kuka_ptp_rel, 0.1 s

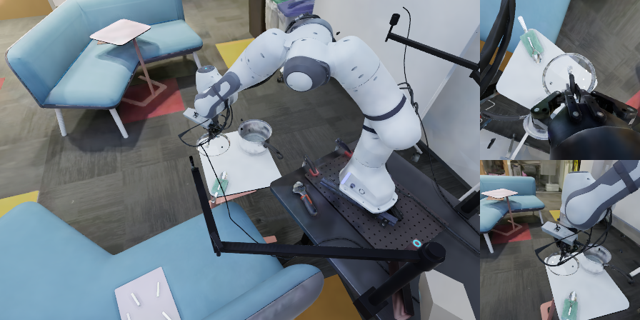R joints 53 46 -21 -99 26 140 85, 552 366 168, 0 1 -100, 93 36 0, 13. Camera -330 743 1057, 57 -34 -75, -52 -86 0

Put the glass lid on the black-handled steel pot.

PTP_REL {A1 -0.26, A2 -0.57, A3 -0.18, A4 -0.88, A5 -0.14, A6 0.14, A7 -0.38}
GRIP(0.3)
